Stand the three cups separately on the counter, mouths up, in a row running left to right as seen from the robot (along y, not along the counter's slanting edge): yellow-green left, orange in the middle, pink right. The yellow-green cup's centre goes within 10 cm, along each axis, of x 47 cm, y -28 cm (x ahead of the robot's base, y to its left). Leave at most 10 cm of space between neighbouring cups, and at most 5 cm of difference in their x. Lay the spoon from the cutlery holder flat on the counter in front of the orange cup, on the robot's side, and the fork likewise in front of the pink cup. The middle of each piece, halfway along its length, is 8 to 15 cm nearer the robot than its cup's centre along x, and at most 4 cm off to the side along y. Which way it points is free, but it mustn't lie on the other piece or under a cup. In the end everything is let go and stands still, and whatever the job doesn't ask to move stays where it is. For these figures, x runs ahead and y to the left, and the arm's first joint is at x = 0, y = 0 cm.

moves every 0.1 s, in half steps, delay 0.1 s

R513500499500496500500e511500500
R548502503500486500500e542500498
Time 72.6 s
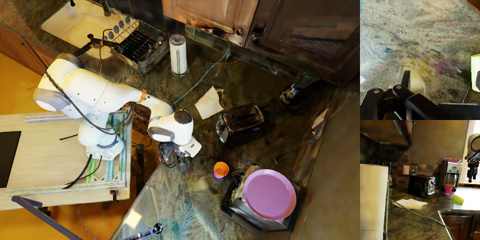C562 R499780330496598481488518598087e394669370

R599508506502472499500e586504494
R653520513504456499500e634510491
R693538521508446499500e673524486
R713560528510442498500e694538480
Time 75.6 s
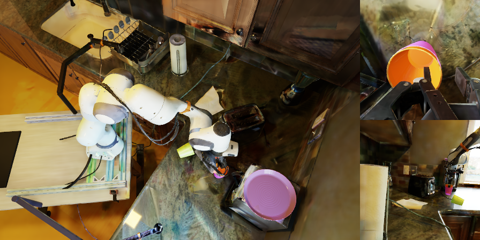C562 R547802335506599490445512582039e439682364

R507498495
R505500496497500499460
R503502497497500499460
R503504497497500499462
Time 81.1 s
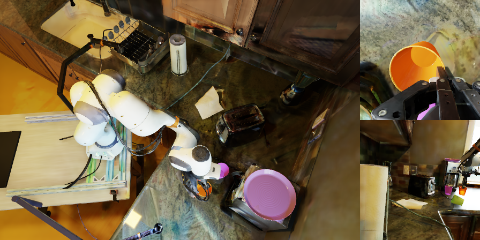C562 R525803310506599490445512582004e429677360

R513518489
R511510489
R511508489
R511508489497500499536
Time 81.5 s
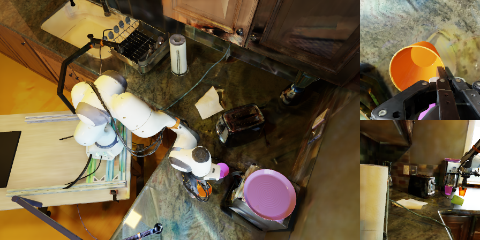C562 R525805310506599490445512582004e430678359

R511510489497500499536
R510510492497500499535
R509508494497500499525
R510472505498500501517
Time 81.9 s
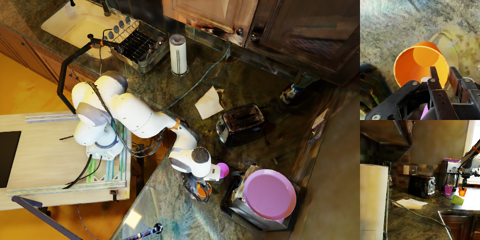C562 R526806309507599489445513582027e430678359

R512436515498500501508
R528434538
R540440559
R549456575
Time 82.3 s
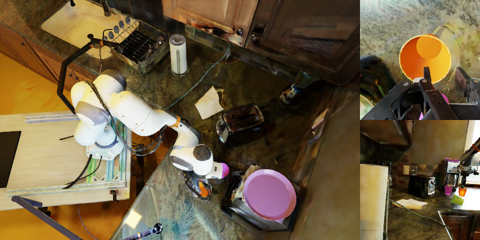C562 R529800311509599489444514582040e430678360

R536476559
R539486556
R542492552498504505500
R549496554498504505500
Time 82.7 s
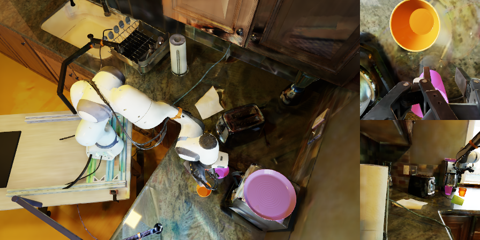C562 R536796321510599490444514581040e430677363

R546500546498504505500
R541502540496504506500
R536502531496504506500
R532500526496504506500
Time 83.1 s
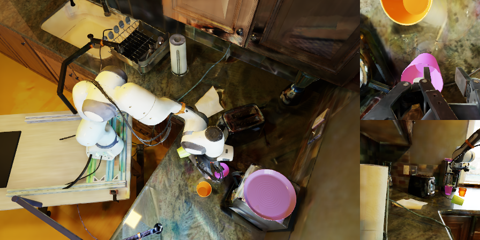C562 R542796329510599491444513581040e433678364

R528498521496504506500
R522498517496504506500
R518498514496504506500
R516500513496504506500
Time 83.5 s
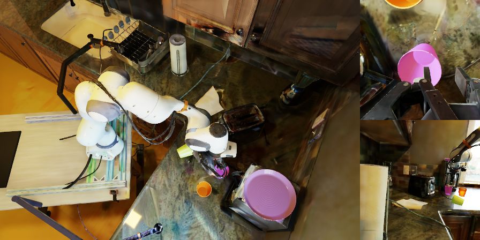C562 R546796333510599491443513581040e435680365

R516500513496504506500
R516500513496504506500
R513498510496504506500
R509498505496504506500
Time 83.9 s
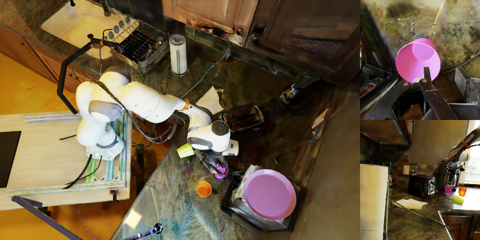C562 R548796335510599491443513581040e436680365

R505498502496504506500
R502500499496504506500
R502500499496504506500
R503500501495504504500
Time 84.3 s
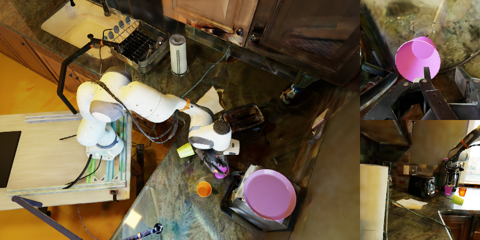C562 R549796335509599490444513582040e437681365

hold
hold
hold
hold
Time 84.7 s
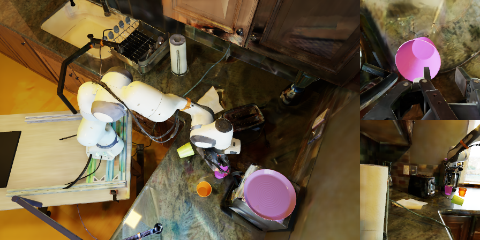C562 R549796336507599489445513582040e438681365

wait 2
R500526496
R502552493
R505568491
R508572488
R508560488
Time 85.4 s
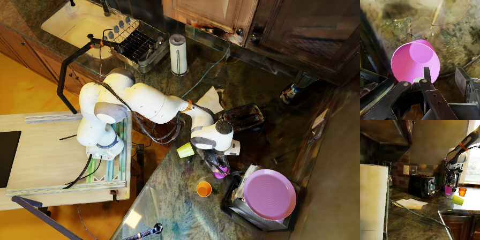C562 R549802336505599489445512582040e440683365

R508542488
R507522491
R507506491
R507500491500500494460
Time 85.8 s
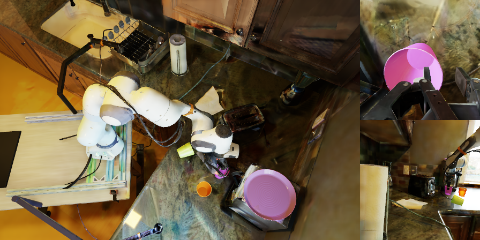C562 R549808335505599489444512582040e444685364

R507500491500500494460
R505500491500500496462
R503500492500500496472
R503500492500500496481
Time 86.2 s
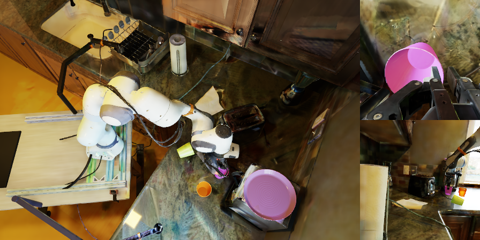C562 R549808335505599489445512582013e444686364

R503500492500500496491
R502502495500500496495
R501502497501498497495
R498478501501498497495
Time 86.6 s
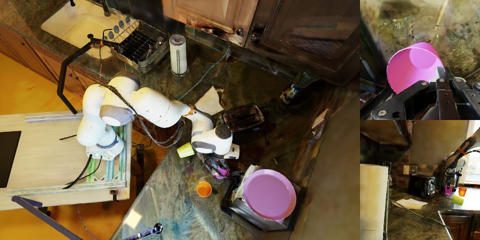C562 R550808334507599489445513583005e444686364

R497452503
R495412504
R493376505
R490358506
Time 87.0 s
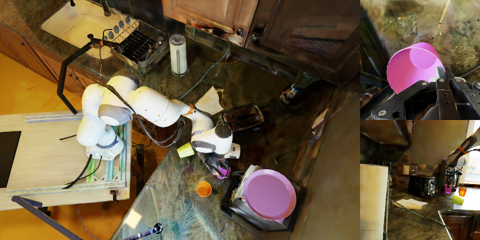C562 R551803333509599488446515583005e442684364

R488352507
R487396510
R487440511504498505495
R488476513504498505495
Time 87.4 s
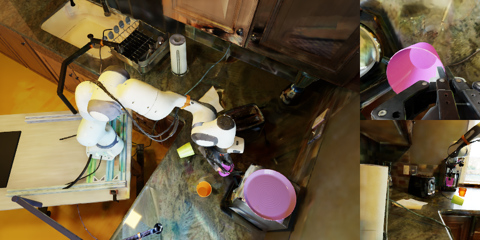C562 R551785332510599487446516583005e435680365

R491496514505496507495
R492498514504496505495
R494498513504496505495
R497496510
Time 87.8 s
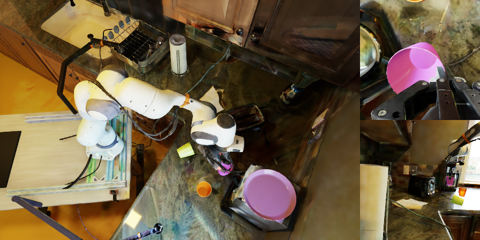C562 R550784333508599487445515582005e434679366

R498494507
R501494502
R501496502
hold
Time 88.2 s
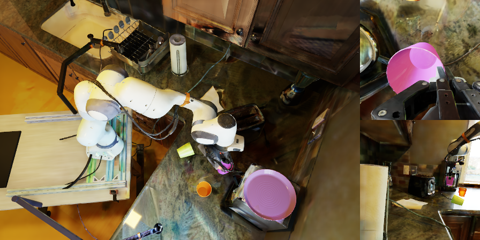C562 R550783334507599489444513582005e434679366

hold
hold
R488500470500498500495
R477500442500494500495
R473498431500492500495
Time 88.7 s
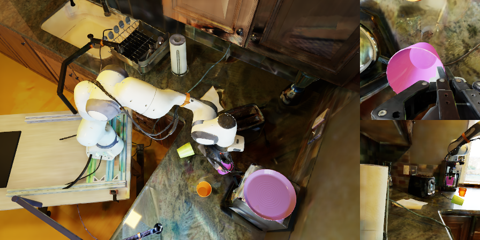C562 R550783333507599489444513581005e434679365

R465498421500490500495
R462498418499490498495
R460498419499488498495
R457496418499488498495
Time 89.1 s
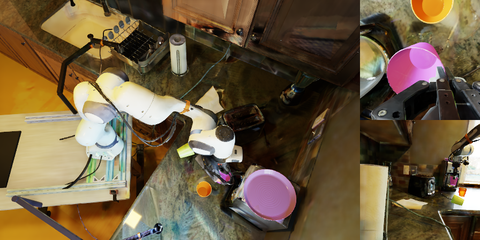C562 R546783320507599490440512579005e433679362

R456496416499488496495
R457496418499488496495
R457498418499488496495
R459498417499488496495
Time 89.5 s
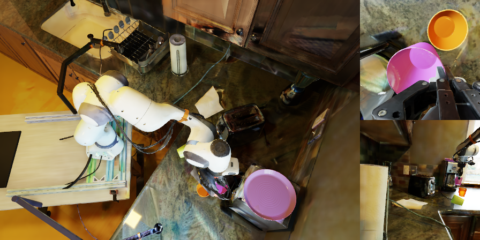C562 R540782307506599491435511575004e432679359

R462498418498488494495
R463500416498488494495
R464500413498488494495
R466500414498488494495
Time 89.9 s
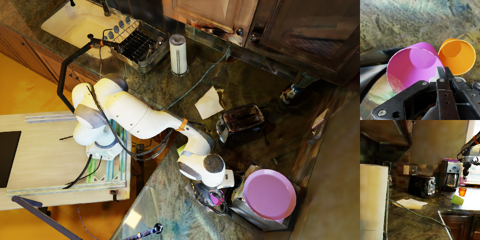C562 R533782294507599492430511571004e430679356

R472522418498488494495
R477544425497490497495
R485558435497490497495
R495580455497494497495
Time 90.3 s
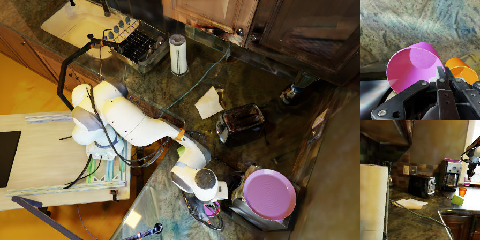C562 R527784283508599493426511567004e430679353

R504594473
R507596484
R505596491
R504592494
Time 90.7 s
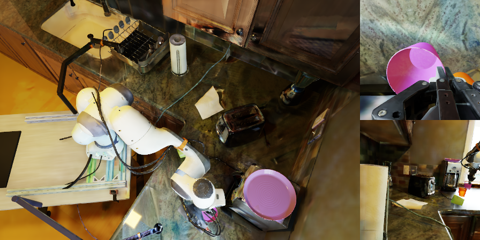C562 R527796279508599493425511565004e434683350

R503572497
R503554497
R504530499
R504514499
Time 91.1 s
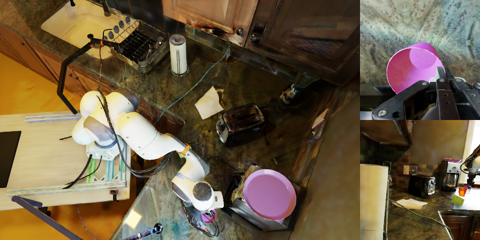C562 R527807278508599493425511565004e438686347

R504504499
R504502499
R500504500497500497535
R499504503497500499535
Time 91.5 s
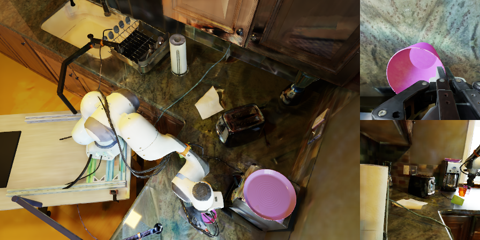C562 R527808278509599492425512565005e439687347

R499502503500500500534
R499500503500500500525
R496462506500500500516
R492426507500500500507
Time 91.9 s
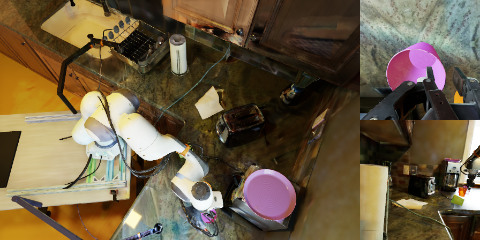C562 R527809278510599491425513565036e438686347

R491388510500500500540
R485362512501500502540
R483392511501500504540
R483432505500500506538
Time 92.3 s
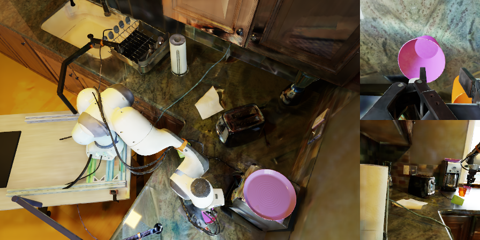C562 R528795279513599491426515565054e434683350

R483472500500500506529
R486498497499500509520
R488506496499500509511
R488506496499500509500
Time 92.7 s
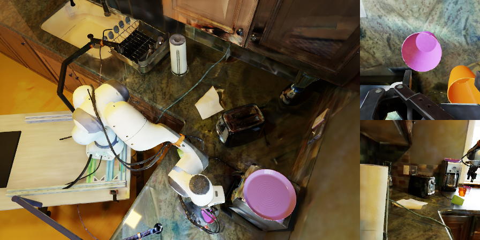C562 R527789280513599492425515565086e430680352

R491502495498502507500
R497500493
R502500493
R505498496
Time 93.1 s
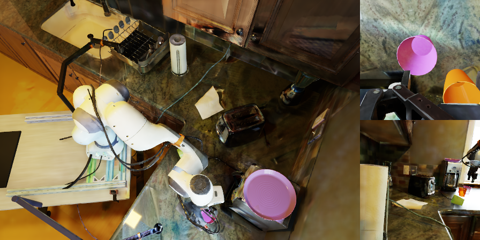C562 R525789280510599491425513564087e430680352

R505498496
R506500498
hold
hold
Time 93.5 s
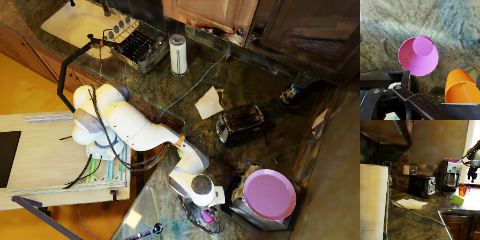C562 R526789279509599491425513565087e431680352

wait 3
R501500508e497498503
R504504526503502501500e498498507
R507512557506508504500e501496513
R510520593507512508500e502496521
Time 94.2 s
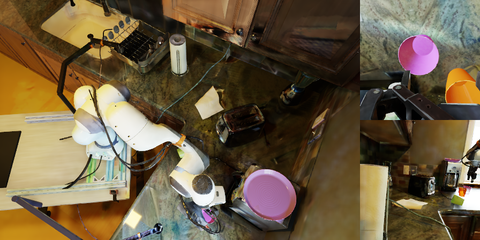C562 R527789281509599492426512566087e432681352

R511528627510516513500e503494529
R507532654508520516500e500492534
R499534672508524520500e498490539
R486534684504528522500e495488543
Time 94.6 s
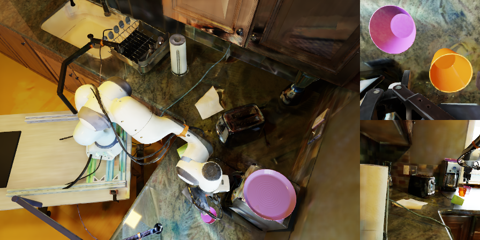C562 R530794298501600496431504573087e433681356

R472530687501528523500e490486547
R456526685497530525500e485484549
R445520678492530524500e480482549
R435516667490530523500e475482546
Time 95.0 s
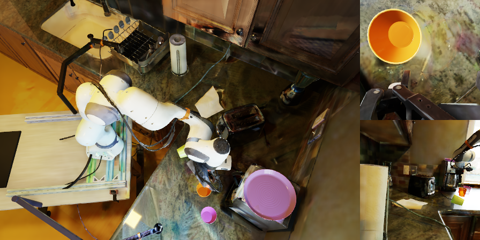C562 R529800326487599497443495582087e435680362

R429512653485528521500e474482543
R426508634484524519500e472482537
R428506612482522515500e472482532
R434502590484518513500e472484526
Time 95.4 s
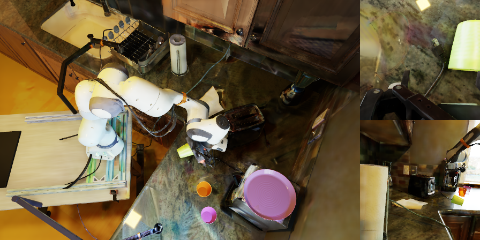C562 R521803350474596492456495590087e435679369

R442500566487514510500e473486519
R455496544491510506500e475486512
R466494522496506501500e475488508
R473494508
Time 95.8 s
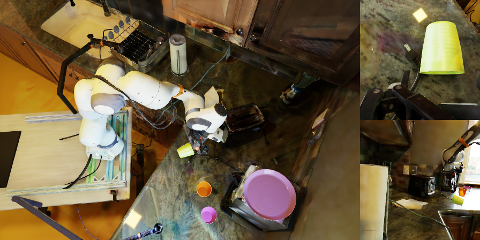C562 R516804360468594488463499593087e434679372

R477492502
R479494502
R482494503
R481494505
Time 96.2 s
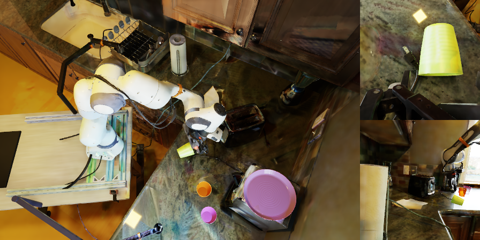C562 R515804360467594488464500593087e433678372

R485494506
R489496504
R495498504
hold
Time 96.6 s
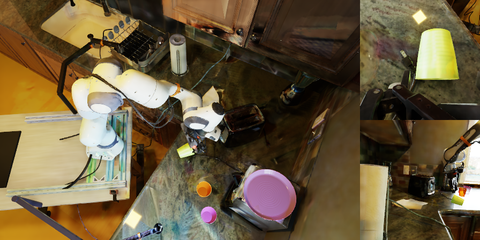C562 R512803361467594488464499593087e431677372

R504504500
R506504500
R506504500
R506504500
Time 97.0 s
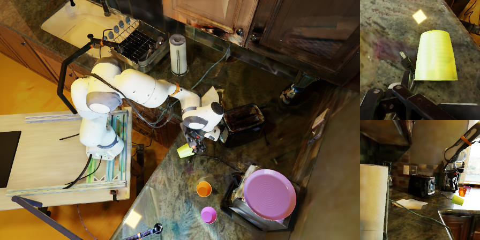C562 R512803361468594488464500593087e431677372

R504504500
R504504500
R503504501
R503504501
R492532497
R482558492
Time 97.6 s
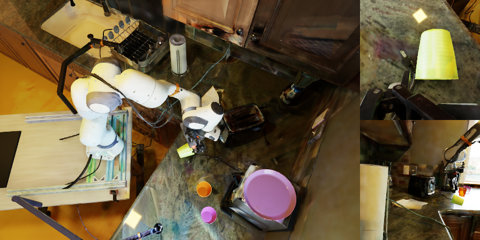C562 R512803361468594488464500593087e431677372

R477562492
R475568491
R476568488
R480554488
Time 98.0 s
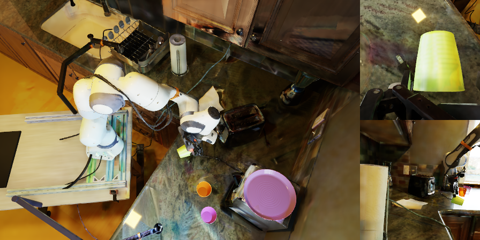C562 R509812360468594489464499593087e433678372

R485542489
R492524490
R497510493
R499502492
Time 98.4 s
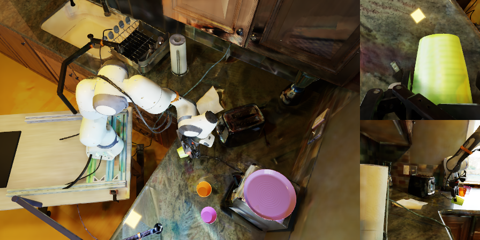C562 R507819360468594489464498593087e436680372

R499498492
R499498492497498499460
R499500492497498499460
R499500496498500501460
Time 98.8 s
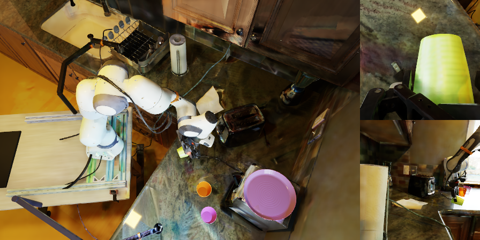C562 R507819359468594488463499593080e436680372

R497498499498500501460
R498498501500500500460
R498498501500500500460
R498476501500500500460
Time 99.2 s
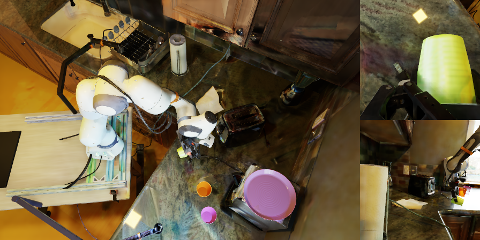C562 R507819359468594488463500593070e436680372

R498452501
R498426501
R496406501
R495422504
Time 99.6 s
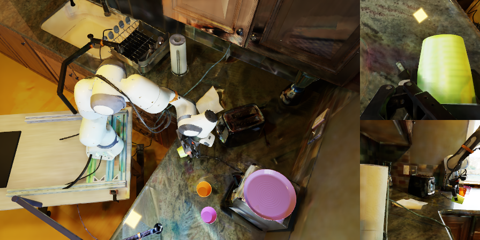C562 R507815358469594488464500593070e433678372

R495446504
R495472504
R494488502
R494494502
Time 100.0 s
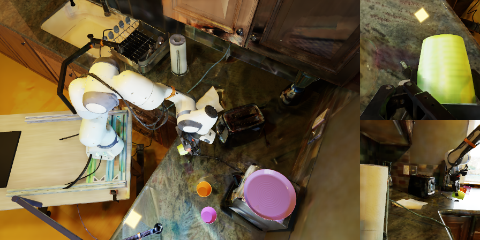C562 R508807358470594487464501593070e428676372

R497496503
R501496504
R503496503
R503496503
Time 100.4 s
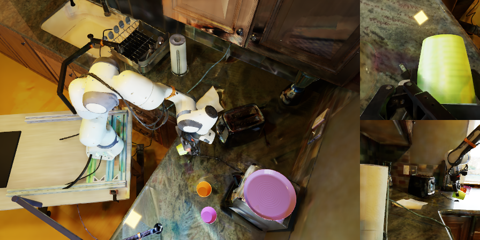C562 R506807358468594487464501593070e428676372

R503498503
hold
hold
hold
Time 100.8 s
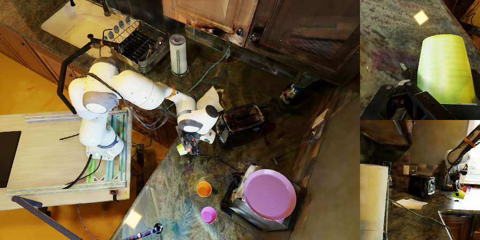C562 R507806358468594487463500593070e428676372

hold
hold
hold
hold
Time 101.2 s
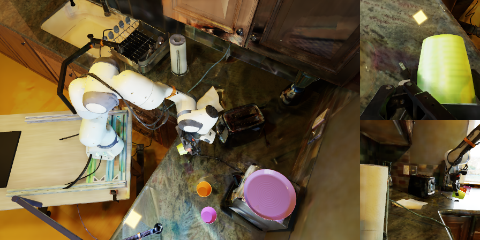C562 R507806359468594488463500593070e428676372

hold
R506500493494510491490
R511500485489520483490
R517500478483530474490
R517500472479536468490
R513498467475538463490
R510496466474538461490
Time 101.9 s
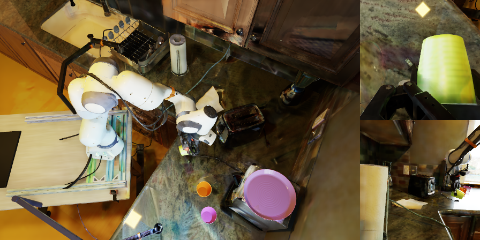C562 R511807357475596486477508597070e427675372

R509494468474538461490
R508492471474540461490
R509492473474540461490
R509494475476540460490
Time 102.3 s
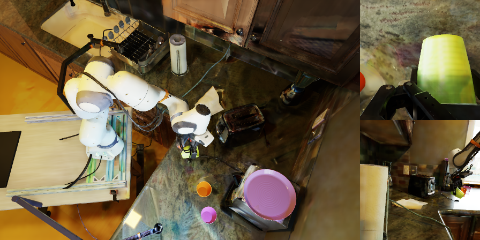C562 R514807352488597478499522597069e424674372

R509494475476538460490
R510494477478538459490
R511494479478538459490
R512494480479538459490
